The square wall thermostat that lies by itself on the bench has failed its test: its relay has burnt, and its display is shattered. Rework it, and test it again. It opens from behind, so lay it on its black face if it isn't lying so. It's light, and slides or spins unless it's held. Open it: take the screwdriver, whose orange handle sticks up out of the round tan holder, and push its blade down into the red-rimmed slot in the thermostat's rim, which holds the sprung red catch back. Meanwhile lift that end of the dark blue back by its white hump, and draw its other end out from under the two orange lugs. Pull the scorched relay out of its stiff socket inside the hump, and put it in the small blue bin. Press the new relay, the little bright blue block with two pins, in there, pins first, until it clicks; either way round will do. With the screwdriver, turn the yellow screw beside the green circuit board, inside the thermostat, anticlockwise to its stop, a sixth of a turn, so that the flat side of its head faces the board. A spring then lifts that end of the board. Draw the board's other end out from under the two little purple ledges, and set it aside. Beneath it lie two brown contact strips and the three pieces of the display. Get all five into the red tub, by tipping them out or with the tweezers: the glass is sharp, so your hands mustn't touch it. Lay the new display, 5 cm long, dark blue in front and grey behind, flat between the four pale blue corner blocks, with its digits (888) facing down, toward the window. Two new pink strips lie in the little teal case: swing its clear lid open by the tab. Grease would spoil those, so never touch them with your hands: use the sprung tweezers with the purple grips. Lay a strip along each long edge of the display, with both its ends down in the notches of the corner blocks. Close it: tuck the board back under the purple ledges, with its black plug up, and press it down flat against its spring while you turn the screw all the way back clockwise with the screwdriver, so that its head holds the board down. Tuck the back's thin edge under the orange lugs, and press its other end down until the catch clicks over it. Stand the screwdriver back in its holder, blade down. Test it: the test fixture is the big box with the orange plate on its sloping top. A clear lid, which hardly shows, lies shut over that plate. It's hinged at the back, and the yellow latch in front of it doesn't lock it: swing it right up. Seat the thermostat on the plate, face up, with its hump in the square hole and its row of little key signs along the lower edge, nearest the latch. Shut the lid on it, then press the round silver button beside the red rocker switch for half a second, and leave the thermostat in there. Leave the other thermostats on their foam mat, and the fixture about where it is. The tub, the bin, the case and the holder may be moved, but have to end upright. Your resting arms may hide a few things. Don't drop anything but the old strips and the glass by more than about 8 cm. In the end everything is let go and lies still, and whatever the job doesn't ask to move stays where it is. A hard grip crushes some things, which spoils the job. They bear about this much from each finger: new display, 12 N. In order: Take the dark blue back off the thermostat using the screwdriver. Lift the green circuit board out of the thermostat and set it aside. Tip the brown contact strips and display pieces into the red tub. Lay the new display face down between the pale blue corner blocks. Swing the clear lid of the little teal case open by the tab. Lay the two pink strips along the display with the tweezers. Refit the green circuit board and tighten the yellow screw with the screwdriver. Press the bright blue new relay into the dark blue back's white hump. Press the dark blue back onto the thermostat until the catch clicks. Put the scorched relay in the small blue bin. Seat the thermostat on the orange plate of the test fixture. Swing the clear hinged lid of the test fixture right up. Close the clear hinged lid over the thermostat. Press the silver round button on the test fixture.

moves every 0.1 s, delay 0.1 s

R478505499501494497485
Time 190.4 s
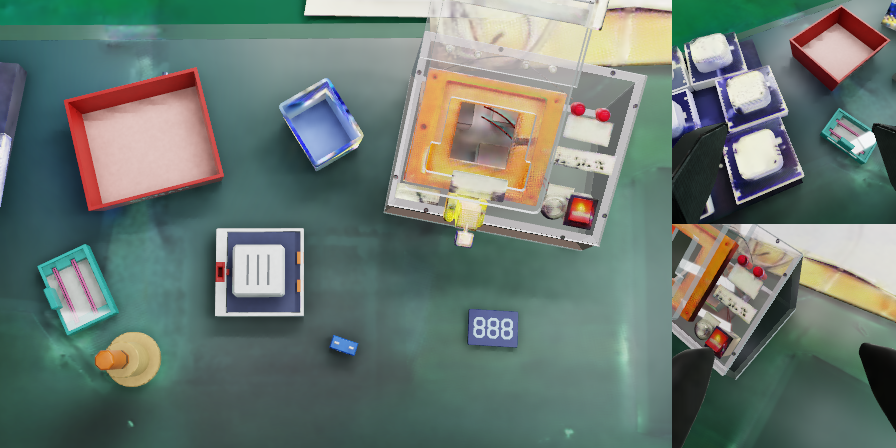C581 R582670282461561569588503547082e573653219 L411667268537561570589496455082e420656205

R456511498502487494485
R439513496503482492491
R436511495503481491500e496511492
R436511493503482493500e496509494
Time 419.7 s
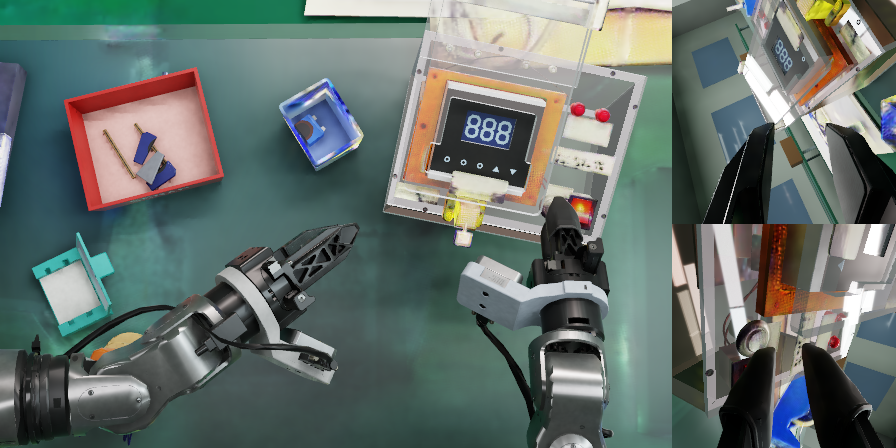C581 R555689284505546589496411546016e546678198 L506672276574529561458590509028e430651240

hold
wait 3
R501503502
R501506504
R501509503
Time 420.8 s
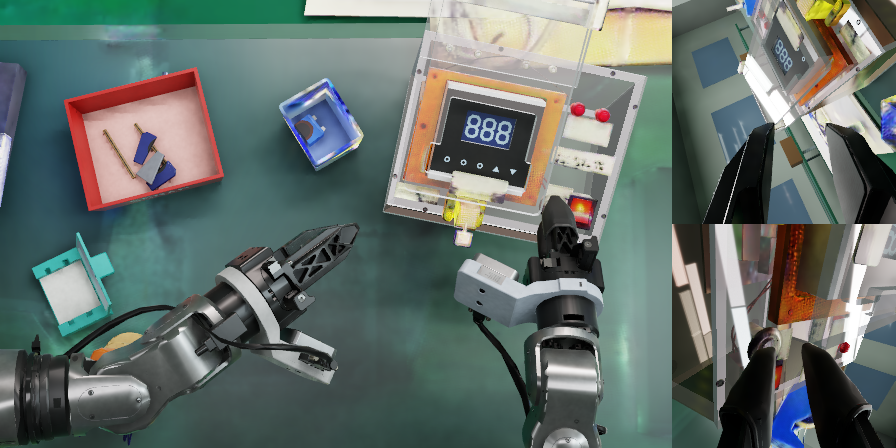C581 R555691284505546588497412547016e545678199 L506672276574529561458590509028e430651240

R500515495493500501500
R500519494491500501500
R500523492489500501500
R501522492490500501500
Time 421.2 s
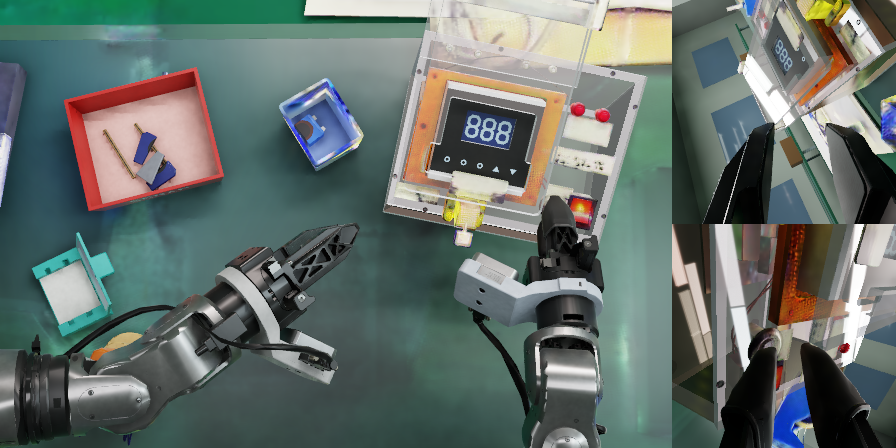C581 R555691284505547588497412547014e545678199 L506672276574529561458590509028e430651240

R501520492491501501500
R501518493492501501500
R501518493492501501500
R501518492492501501500
R501518492492501501500
R501518493492500501500
R501517493492500501500
R501509495495500501500
R501501496498500500500
R500493498501500500500
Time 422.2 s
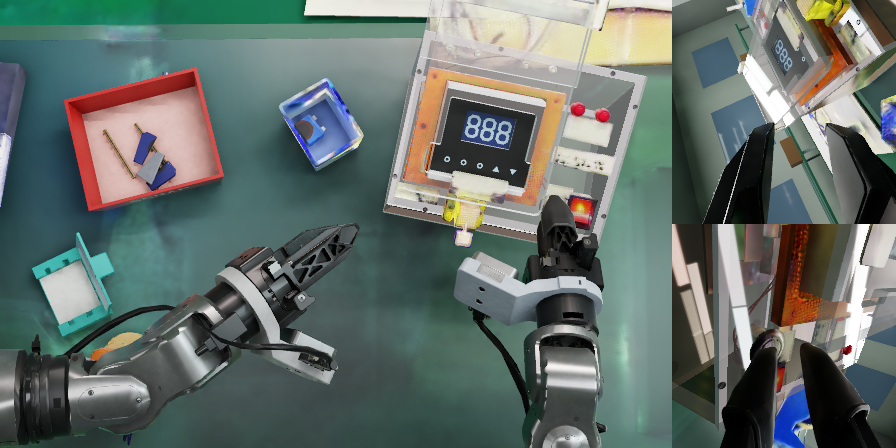C581 R555692284505547588497412548014e546678199 L506672276574529561458590509028e430651240

R500486500503500500500
R504483490505494498500
R509481480505489496500
R510480473506484494500
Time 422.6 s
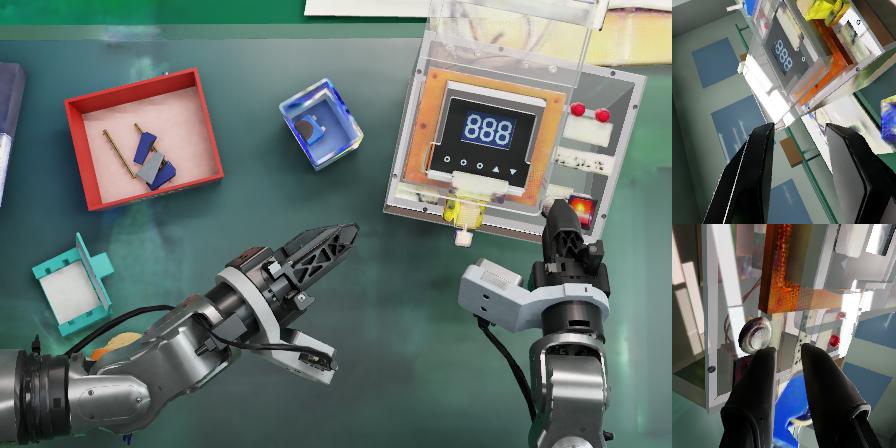C581 R556689282504546589493412546015e547677196 L506672276574529561458590509028e430651240

R508477473507483495500
R504483483505489497500
R501489494503495500500
R500495500
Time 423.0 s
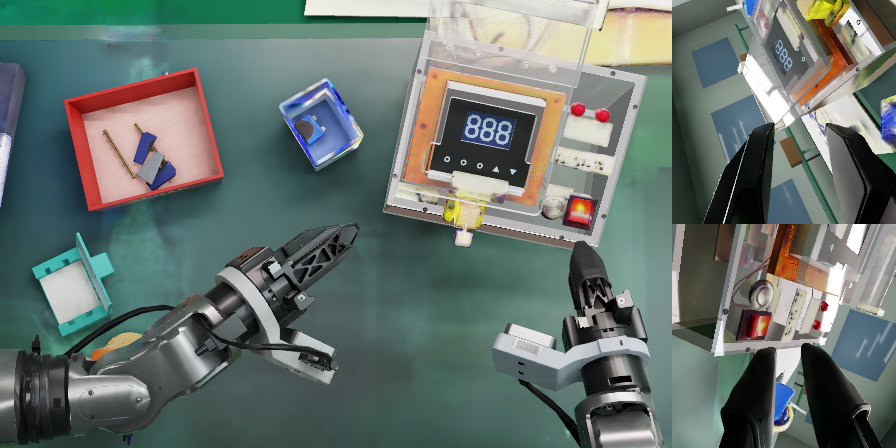C581 R558683274492542590480411540015e555669186 L506672276574529561458590509028e430651240

R502498500
R502499500
R502499500
hold
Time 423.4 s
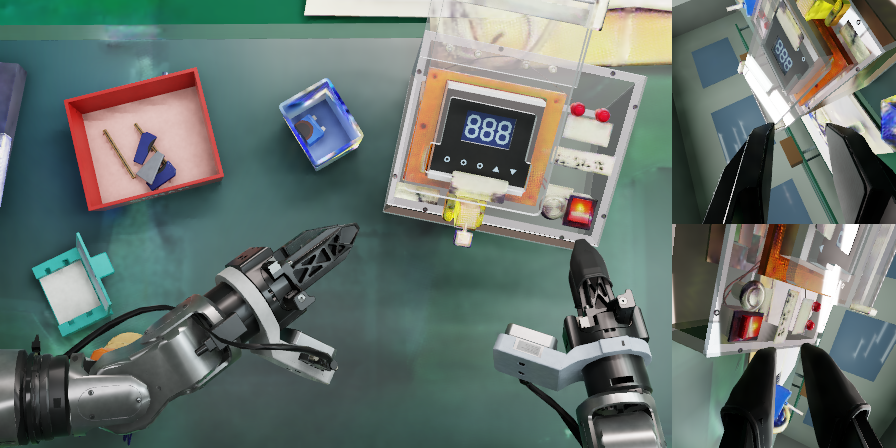C581 R558682274492541591481410539015e555669186 L506672276574529561458590509028e430651240

hold
hold
hold
hold
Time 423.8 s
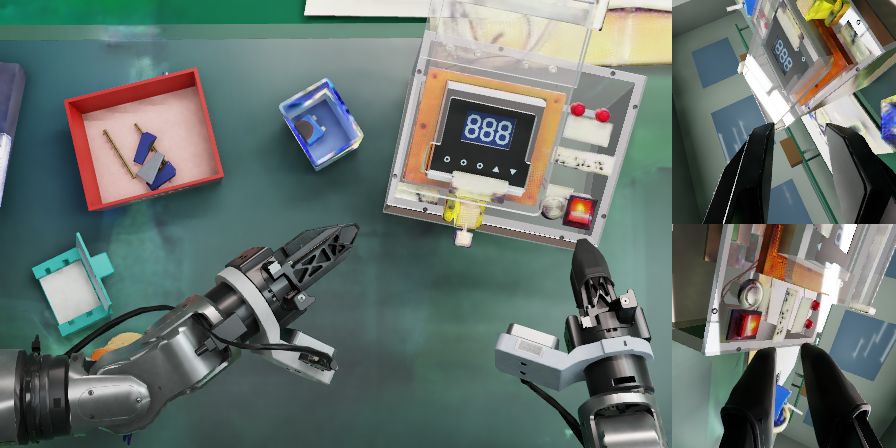C581 R558682274491541591481410539015e555669186 L506672276574529561458590509028e430651240

hold
hold
hold
hold
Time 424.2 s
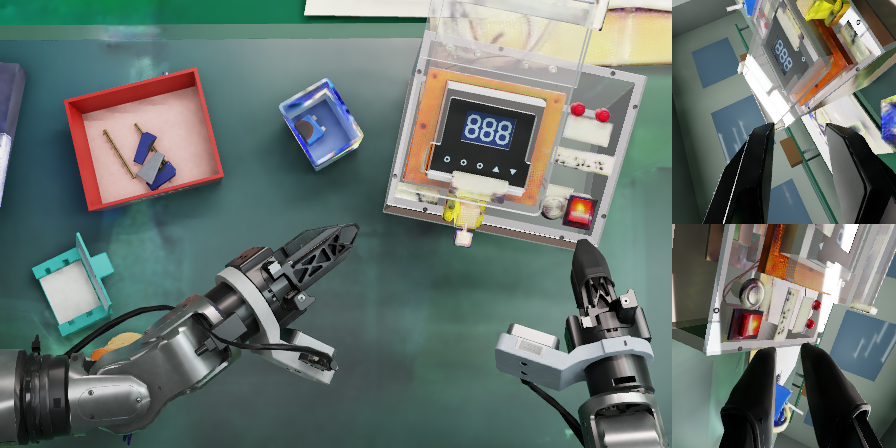C581 R558682274492541591481410539015e555669186 L506672276574529561458590509028e430651240

hold
hold
hold
hold
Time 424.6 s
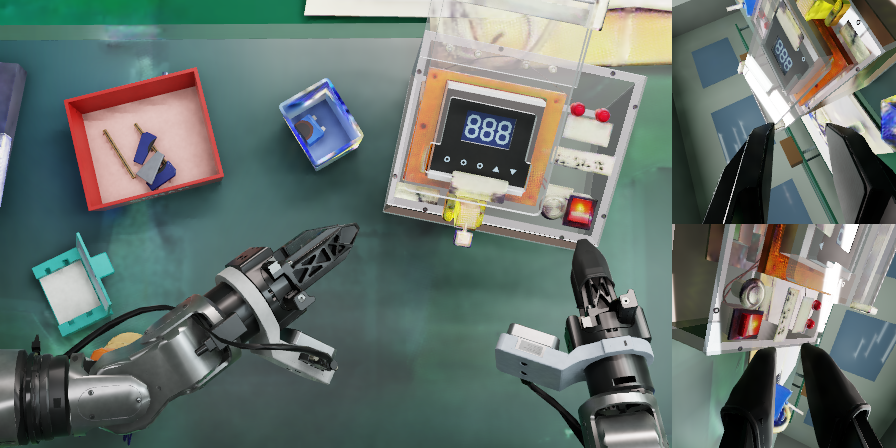C581 R558682274492541591481410539015e555669186 L506672276574529561458590509028e430651240

hold
hold
hold
hold
